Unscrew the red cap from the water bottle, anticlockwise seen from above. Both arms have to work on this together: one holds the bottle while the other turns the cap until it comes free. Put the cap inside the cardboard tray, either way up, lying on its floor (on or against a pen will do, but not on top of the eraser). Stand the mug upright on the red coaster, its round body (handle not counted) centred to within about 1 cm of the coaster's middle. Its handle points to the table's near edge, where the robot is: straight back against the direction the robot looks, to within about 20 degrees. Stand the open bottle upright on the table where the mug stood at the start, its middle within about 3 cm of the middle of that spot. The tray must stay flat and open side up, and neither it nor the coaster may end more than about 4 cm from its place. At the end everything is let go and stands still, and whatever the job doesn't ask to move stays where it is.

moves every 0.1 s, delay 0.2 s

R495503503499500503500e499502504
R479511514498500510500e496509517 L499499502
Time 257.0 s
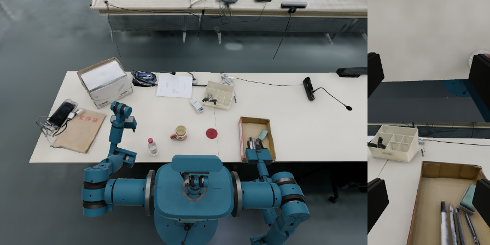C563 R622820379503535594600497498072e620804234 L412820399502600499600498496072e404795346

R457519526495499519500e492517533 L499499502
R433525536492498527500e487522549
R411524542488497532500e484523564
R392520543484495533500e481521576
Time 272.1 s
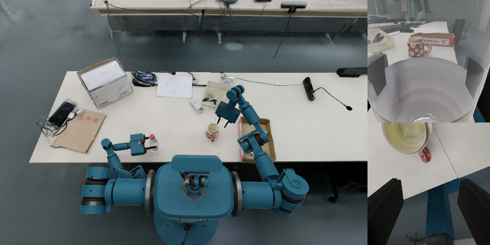C563 R569812407481595476586504448046e613767363 L460830385599504515515501401062e422812311

L565503546511502513490e509492524
L565500541513502512490e510491523
L558497533514503511490e509491521
L546495524512502509490e507493517
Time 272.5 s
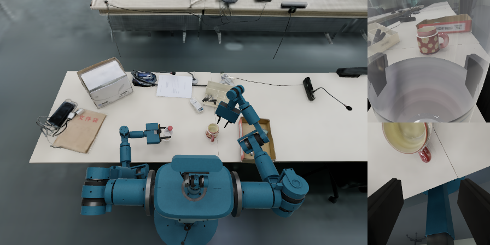C563 R569812407481595476585504448046e613767363 L485832404597518515512518402062e425809320

L528496513507501505490e504496510
L511499504503501502490e502498504
L502500501
hold
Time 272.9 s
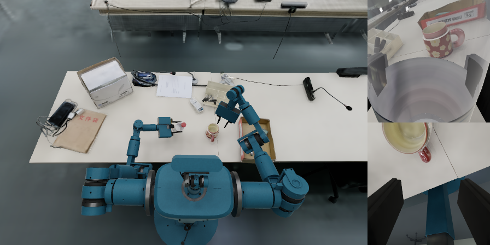C563 R569812407481595476585504448046e613767363 L501831412595526516507532406062e428807325

hold
hold
R497500502501501499500e498499500
R486500505505502498500e494500500
R472499508510504496500e488501499
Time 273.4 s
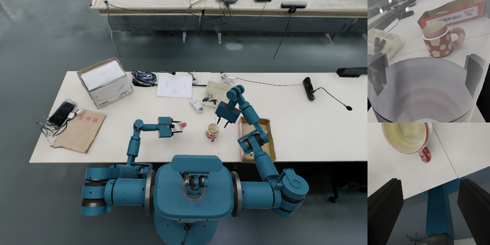C563 R569812407481595476585504448046e612767363 L502831413595527516506533406062e428807326

R458497509514505496500e482502498
R446494508517505498500e478503497
R435491503518505500500e476503496
R428488495518503503500e475502495
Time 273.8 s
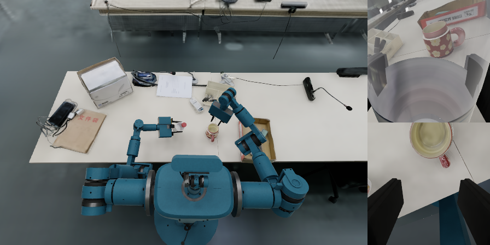C563 R555811412485599494581509442046e607768363 L502831413595527516506533406062e428807326

R426484488517501506500e476503495
R429483481515501509500e478503494
R437484477512500509500e481503494
R452488478508498507500e485502495
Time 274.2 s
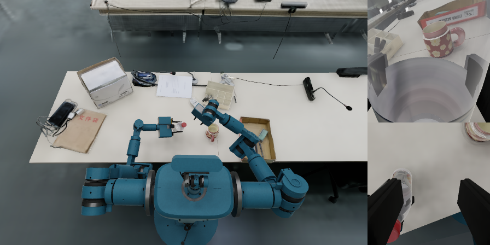C563 R529806411481597518577526442046e598768361 L502831413595527516506533406062e428807326

R471493484504498505500e491501497
R490497493e497501499
R498499499
hold
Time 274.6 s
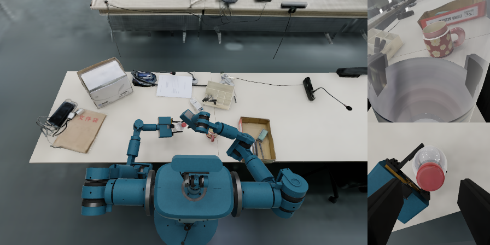C563 R508800403470591530574542447046e591769359 L502831413595527516506533406062e428807326

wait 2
R501500500495515505500
R500500500490530509500
R499501499489533511500
R498501499489533511500
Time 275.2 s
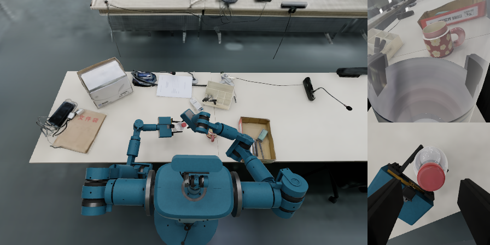C563 R508800403470591530561542433046e590771358 L502831413595527516506533406062e428807326

R498504500493518506500e498502498
R497507501498503502500e506497504
R499508504
R498509504
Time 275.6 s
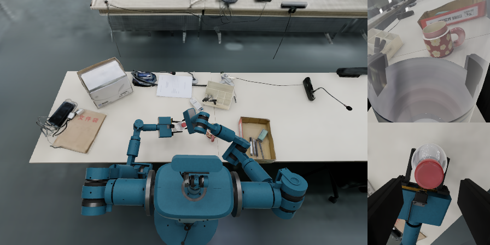C563 R507801403470591530529538412046e587774355 L502831413595527516506533406062e428807326

R498509503
R499505501e505496504
R499505502e506495505
R499507504
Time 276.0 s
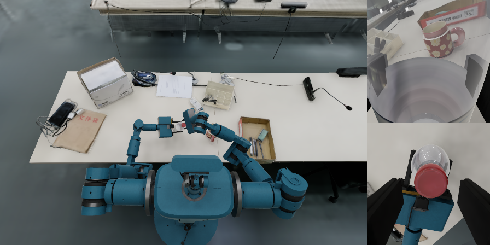C563 R506805404470591530528538412046e588774355 L502831413595527516506533406062e428807326

R498509503
R497509503
R497508502
R499505501
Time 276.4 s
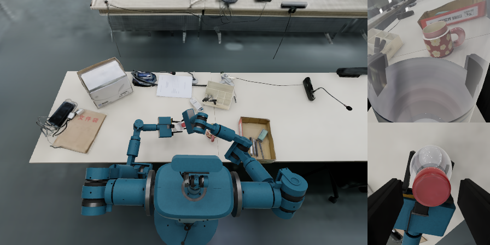C563 R505807406470591530528538412046e589773356 L502831413595527516506533406062e428807326

R500502501500500499460e504496504
R500501500500500500460e503495504
R501500501501500500466
R500500500500500500470
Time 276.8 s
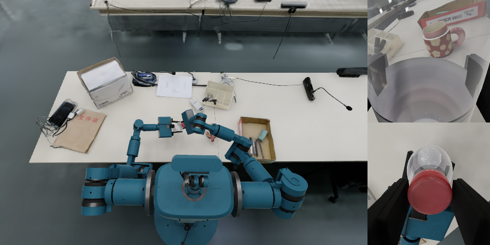C563 R505809406470591530529538412033e589773356 L502831413595527516506533406062e428807326

R500500500500500500470
R500500500500500500470
R500499500
R500498499
R500498499507479493490
R501499500515457486490
R502499502517451484490
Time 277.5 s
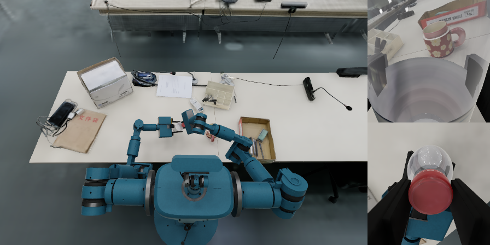C563 R505809406470591530536539415031e590772357 L502831413595526516506533406062e428807326

R502499501516452484490
R501499502517452484490
R501499502517452484490e505490506
R501499501516453484490e502495503
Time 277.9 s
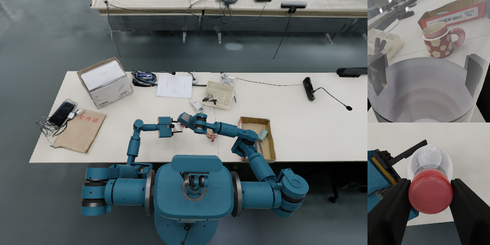C563 R505809405470591530589538473031e596764363 L502831413595526516507533406062e428807326

R500500500516453485490
R501500501516452485490
R501500501516452484490e503492504
R502495500510473491490e497505497
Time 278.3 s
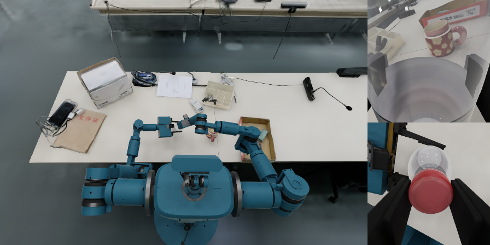C563 R505809406470591530586512549031e598760366 L501832413595527517507533406062e428807326

R502493497502495499490
R502492496
R502494498e494511494
R502494498e492514493
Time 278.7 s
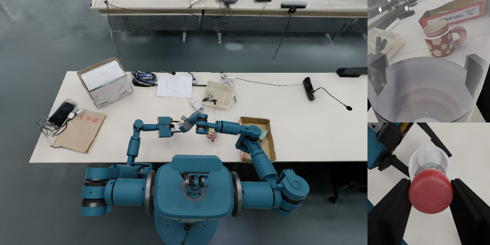C563 R506808405470591530566496575031e599759366 L501831413595527516507533406062e428807326

R500494495
R502492497
R502494498
R501497500e495506496
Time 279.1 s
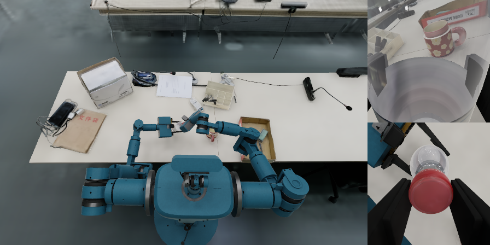C563 R507805404470591530566497575031e598762364 L501831413595527516507533406062e428807326

Re494506496
R498501498
hold
hold
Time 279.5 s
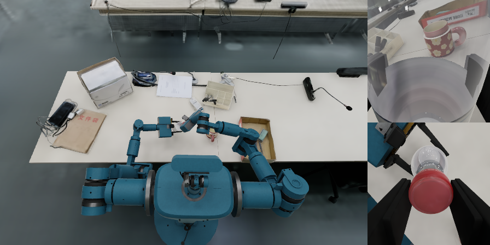C563 R507804404470590530566497575031e598764364 L501831413595527516507533406062e428807326

R514504512498506500490e506502500
R554518542493521500490e525509499
R610538570488538500490e550517495
R663556576484551500490e569523488
R607537541490532499490e544514491
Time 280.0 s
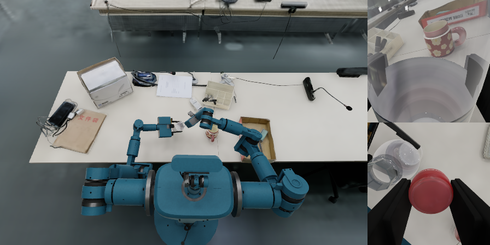C563 R523809416476592530580502560031e604766363 L501831413595527516507533406062e428807326

R624541524489535499490e547513486
R683558515484551498490e567517476
R627541503489533498490e546510482
R609533486491529499490e539507481
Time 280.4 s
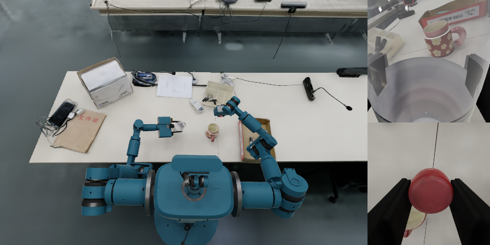C563 R584829433493598521600507500031e626772357 L501831413595527516507533406062e428807326

R628536474489535498490e544507477
R602527473491526498490e535505481
R538510488497510499490e513502492
R507502497
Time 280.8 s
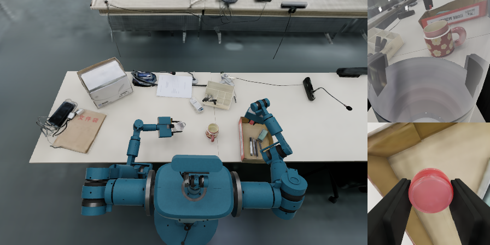C563 R636844426502600506588501453031e645776349 L501831413595527516507533406062e428807326

hold
hold
hold
hold
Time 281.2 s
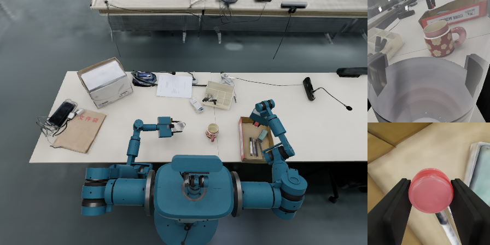C563 R641845424503600505585500448031e648776347 L501831413595527516507533406062e428807326

R500504500 L500500500498500498490
R500507500 L501501500496500496490
R499510499499500501490 L501503500494500494490
R499512499 L501503500492500492490e484498507
R500513500 L501503501492500492490e482498508
R500513500499499500490 L499506500492500493490
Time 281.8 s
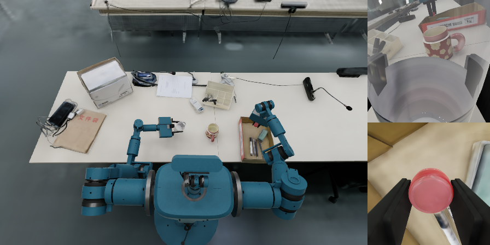C563 R641848424502600504585500447031e647777347 L503831413597520514509526404062e427806328

R500513499498499501490 L500504500492500492490
R499513499 L501503500492500491490
R499513500 L501503501492500492490
R499513500 L501503501492500492490e491494512
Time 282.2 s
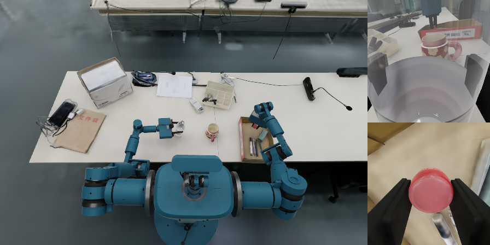C563 R641854424501600502585500448031e645778347 L503833413599511513511514402062e423805331

R500513500499500501490 L501503501493500493490e490494512
R500513499 L499505501493500494490
R499513499498500500490 L499505501496499496490
R499514499 L500506501
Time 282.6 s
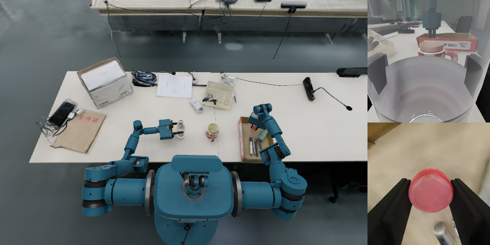C563 R641859424500600502585501448031e643778348 L504835413599502511511502401062e421802336

R499510500 L500505500
R500506500 L500503501
R500503500500500501516 L500501501500500500514
R500501500500500501516 L500500500500500500511
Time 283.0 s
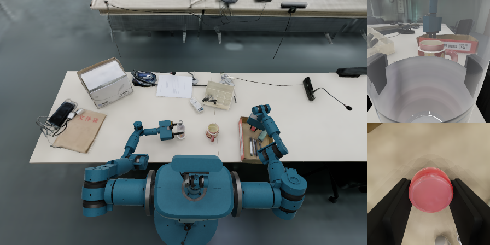C563 R641864424500600500585500448031e640778349 L504837413599500512512500401062e421800339

R500500500500500500513 L499500500499500500508
hold
hold
hold
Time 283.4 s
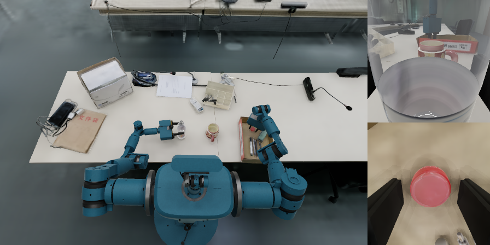C563 R641865424500600500585500448046e640778350 L504837413599500512512500401073e421800339

R500491500 L494493499
R500482500 L488485498
R500471500 L481477497e481513481
R500462500 L475470496e476513480
R501458501 L472468494
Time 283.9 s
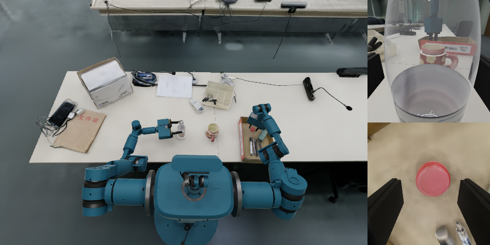C563 R640859423500600500586500448046e642777349 L500832413599500512512499401072e419802336

R501457502 L471466495
R501468502 L478474496
R501478501 L485483497
R500489500 L493492499
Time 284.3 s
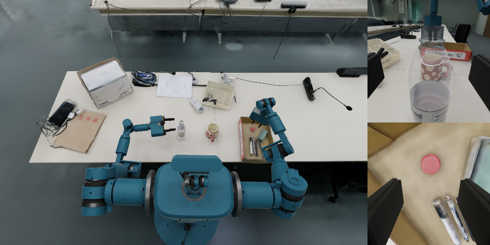C563 R640843424500600500586500449046e647774350 L489818412599500512512499401072e410806329

R500497501e496502501 L498498500
Re495503501
hold
hold
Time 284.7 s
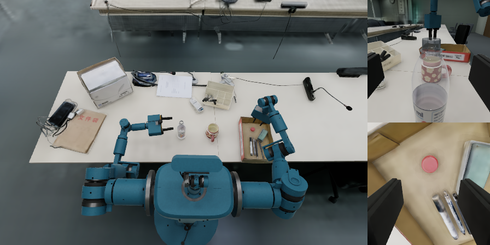C563 R641838424500600501585500448046e648773350 L487815411599500512512500401072e408807328

hold
hold
hold
hold
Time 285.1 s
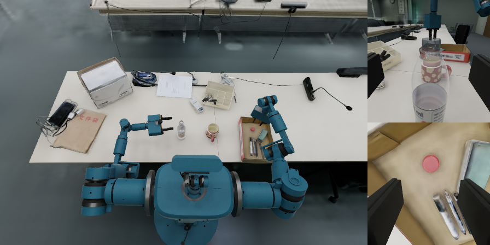C563 R641838424500600501585500448046e647773350 L486815411599500512512500401072e408807328

hold
hold
hold
hold
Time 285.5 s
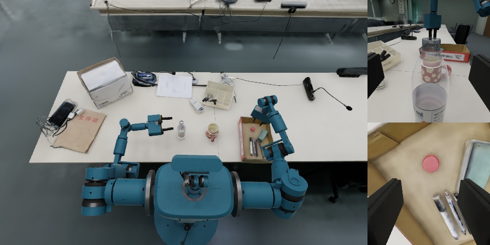C563 R641838424500600500585500448046e647773350 L486815411599500512512499401072e408807328

hold
hold
hold
hold
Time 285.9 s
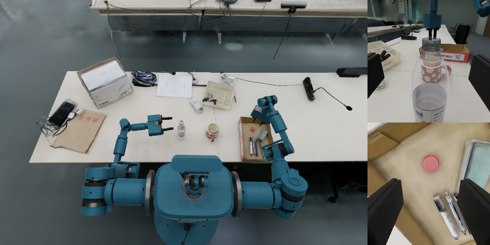C563 R641838424500600500585500448046e647773350 L486815411599500512512499401072e408807328

done
